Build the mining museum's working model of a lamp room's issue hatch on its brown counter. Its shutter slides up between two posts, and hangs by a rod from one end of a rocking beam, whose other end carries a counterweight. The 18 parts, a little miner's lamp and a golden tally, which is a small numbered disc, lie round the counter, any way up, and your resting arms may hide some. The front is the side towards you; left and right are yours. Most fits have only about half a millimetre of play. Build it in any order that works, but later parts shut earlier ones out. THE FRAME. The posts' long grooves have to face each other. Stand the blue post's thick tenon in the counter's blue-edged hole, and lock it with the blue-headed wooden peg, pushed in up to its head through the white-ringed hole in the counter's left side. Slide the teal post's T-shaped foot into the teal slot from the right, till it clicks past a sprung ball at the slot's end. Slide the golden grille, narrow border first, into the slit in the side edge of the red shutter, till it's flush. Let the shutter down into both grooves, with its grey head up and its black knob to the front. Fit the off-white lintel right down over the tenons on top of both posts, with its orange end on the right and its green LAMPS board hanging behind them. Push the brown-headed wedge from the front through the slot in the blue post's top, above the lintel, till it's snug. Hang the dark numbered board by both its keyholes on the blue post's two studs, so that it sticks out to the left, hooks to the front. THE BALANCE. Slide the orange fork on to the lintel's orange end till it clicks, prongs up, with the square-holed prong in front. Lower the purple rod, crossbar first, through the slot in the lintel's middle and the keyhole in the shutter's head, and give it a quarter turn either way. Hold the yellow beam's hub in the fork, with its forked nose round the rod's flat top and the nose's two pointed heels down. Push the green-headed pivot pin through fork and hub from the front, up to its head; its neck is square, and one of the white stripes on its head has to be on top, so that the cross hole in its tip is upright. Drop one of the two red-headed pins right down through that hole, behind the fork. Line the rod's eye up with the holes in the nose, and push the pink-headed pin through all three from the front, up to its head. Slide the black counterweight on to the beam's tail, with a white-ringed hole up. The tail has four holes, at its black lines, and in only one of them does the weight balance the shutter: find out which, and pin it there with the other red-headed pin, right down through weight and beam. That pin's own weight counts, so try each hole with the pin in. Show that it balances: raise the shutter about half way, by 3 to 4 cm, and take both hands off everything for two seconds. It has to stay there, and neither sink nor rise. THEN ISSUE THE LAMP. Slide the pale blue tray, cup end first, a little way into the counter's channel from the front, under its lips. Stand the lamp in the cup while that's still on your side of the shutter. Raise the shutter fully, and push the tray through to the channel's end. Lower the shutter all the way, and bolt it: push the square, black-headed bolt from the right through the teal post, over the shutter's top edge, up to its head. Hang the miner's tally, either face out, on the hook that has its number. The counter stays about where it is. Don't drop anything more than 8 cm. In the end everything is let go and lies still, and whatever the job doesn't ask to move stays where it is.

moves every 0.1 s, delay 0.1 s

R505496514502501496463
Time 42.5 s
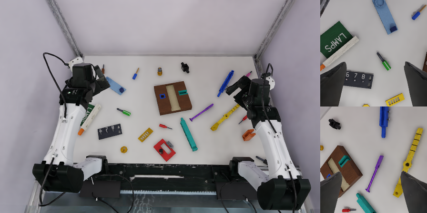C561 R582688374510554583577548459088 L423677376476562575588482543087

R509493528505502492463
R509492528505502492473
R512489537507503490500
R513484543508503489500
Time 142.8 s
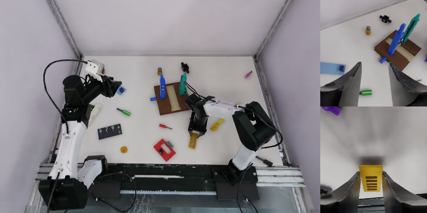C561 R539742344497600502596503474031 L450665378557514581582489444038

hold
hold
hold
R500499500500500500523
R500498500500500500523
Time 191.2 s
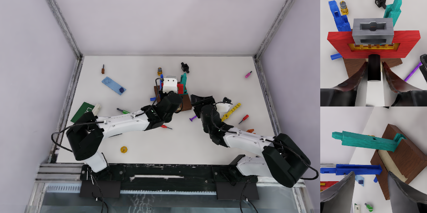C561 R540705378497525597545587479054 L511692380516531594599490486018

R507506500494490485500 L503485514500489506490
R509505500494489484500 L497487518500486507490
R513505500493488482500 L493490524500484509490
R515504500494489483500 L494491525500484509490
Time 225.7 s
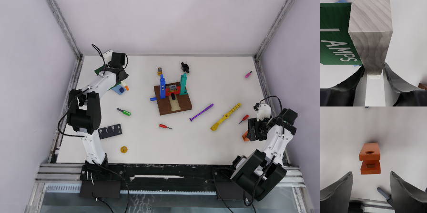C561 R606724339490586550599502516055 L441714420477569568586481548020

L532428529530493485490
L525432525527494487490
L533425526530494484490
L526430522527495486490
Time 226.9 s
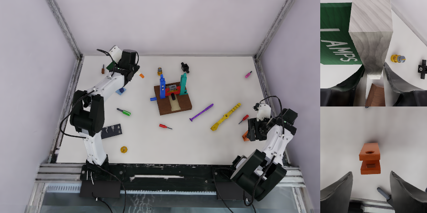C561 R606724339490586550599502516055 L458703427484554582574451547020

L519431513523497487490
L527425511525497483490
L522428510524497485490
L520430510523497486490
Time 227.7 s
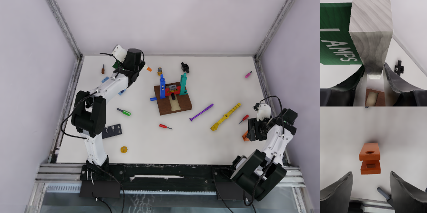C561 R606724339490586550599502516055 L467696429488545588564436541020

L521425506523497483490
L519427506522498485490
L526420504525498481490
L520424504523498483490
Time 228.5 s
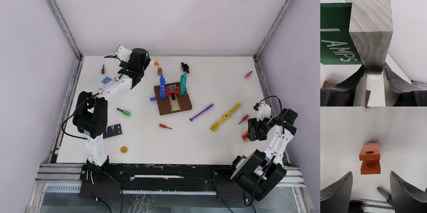C561 R606724339490586550599502516055 L476689430492537592553423536020

L525419498524498479490
L519422499523498481490
L516426499521498483490
L523419495523499479490
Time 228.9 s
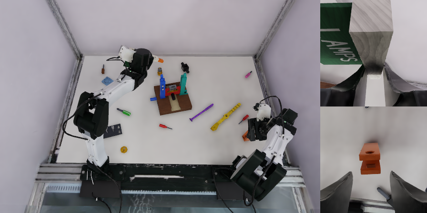C561 R606724339490586550599502516055 L481686430494533594547417532020

L518422496522499481490
L516424496521499482490
L511429497519499485490
L517422494522499480490
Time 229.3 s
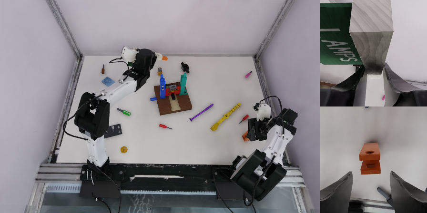C561 R606724339490586550599502516055 L484683429496529596541413528020

L516423494521499481490
L516425494520500482490
L522420489522500478490
L517423490521499479490
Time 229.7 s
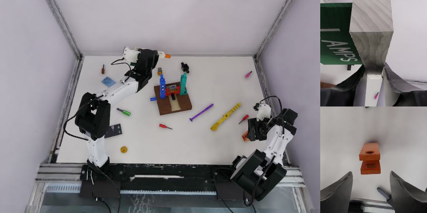C561 R606724339490586550599502516055 L487680429497526597535410525020

L514425491520499481490
L521420487522500477490
L515424489521500479490
L512427490520500481490
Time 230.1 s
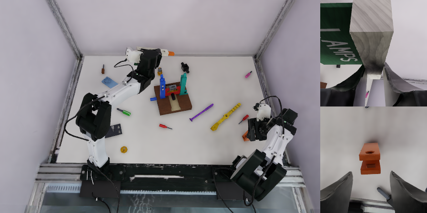C561 R606724339490586550599502516055 L492677428499521598528406521020

L519423484521500477490
L514428485520499479490
L523422478522499474490
L518428480520500477490
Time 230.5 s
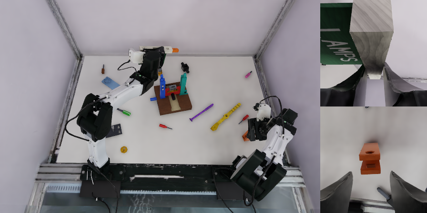C561 R606724339490586550599502516055 L497671426501514599519403514020

L522437476519500478490
L525448472517500480490
L528457469516500480490
L531471466514502483490
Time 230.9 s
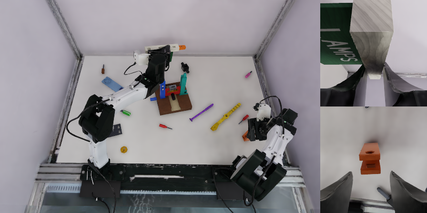C561 R606724339490586550599502516055 L505667420502506600509401506020

L529482467512502484490
L527489470511502486490
L519486478510501487490
L514495484508500488490
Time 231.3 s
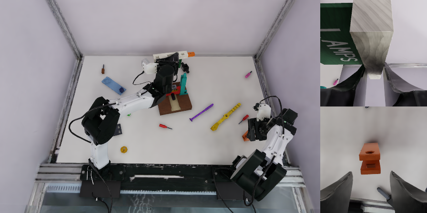C561 R606724339490586550599502516055 L513670413505503600506400503020

L509502489507500490490
L507508490506500491490
L508507491505500491490
L509498490506501491490
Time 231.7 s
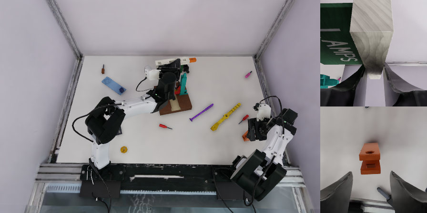C561 R606724339490586550599502516055 L515678411505503600506400503020

L508491491506501490490
L506487492507501490490
L505488493506501491490
L506490493505501492490
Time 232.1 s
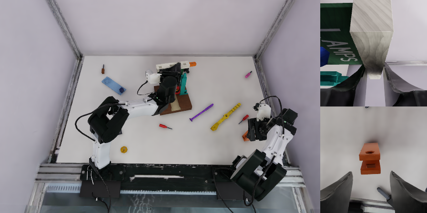C561 R606724339490586550599502516055 L516683410505504600506400503020

L506491493505501492490
L506490493505501492490
L506490492505501492490
L507489492505501492490
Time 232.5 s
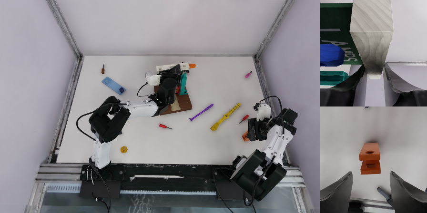C561 R606724339490586550599502516055 L515685409505504600507400504020

L507485493505501492490
L507483493506501491490
L507481494506501491490
L506481494506501491490
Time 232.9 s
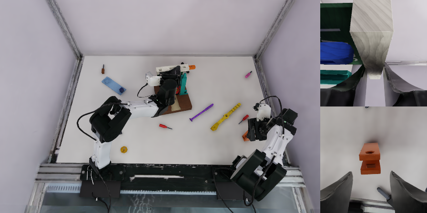C561 R606724339490586550599502516055 L515687409505505600507400505020

L506482494506501492490
L506482494506501492490
L506483494505501492490
L504487496504501494490
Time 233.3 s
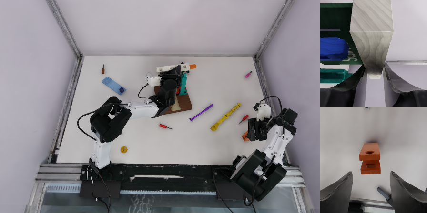C561 R606724339490586550599502516055 L516685408505502600504400502020

L501491498502500496490
L499495500
L499497501
L499498500
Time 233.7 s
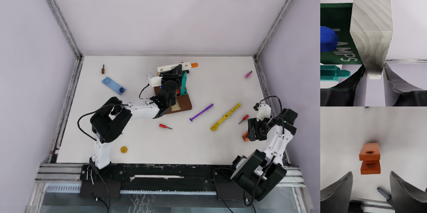C561 R606724339490586550599502516055 L517683408505500600500400500020

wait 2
L500502499
L500504498
L501506497
L501508496
L502509495
L502508496
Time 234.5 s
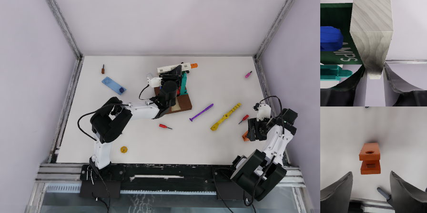C561 R606724339490586550599502516055 L517683407505500600500400500020

L502506497
L502505499
L502505499
L502506499
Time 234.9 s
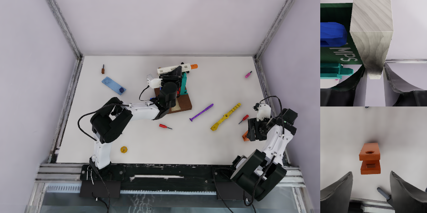C561 R606724339490586550599502516055 L517684406505499600499400499020

L502506499
L502506499
L501506500
L500503500
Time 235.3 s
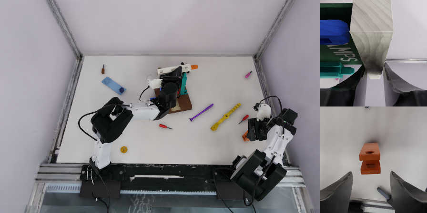C561 R606724339490586550599502516055 L517685406505500600500400500020

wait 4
L499500501
L498501502
L498502502
L498503502
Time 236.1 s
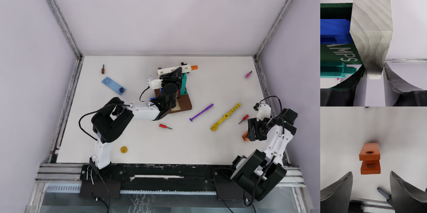C561 R606724339490586550599502516055 L517685406505500600500400500020

L498504502
L498505503
L498505503
L498504503
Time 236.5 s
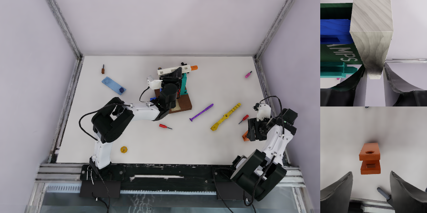C561 R606724339490586550599502516055 L517686406505500600500400500020

L498503503
L497502503
L497502502
L498502502
L499501502
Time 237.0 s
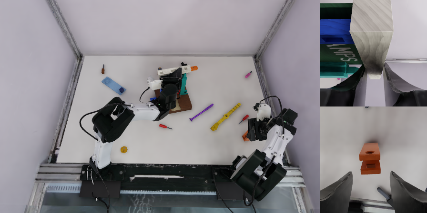C561 R606724339490586550599502516055 L517687406505500600500400500020

hold
hold
hold
hold
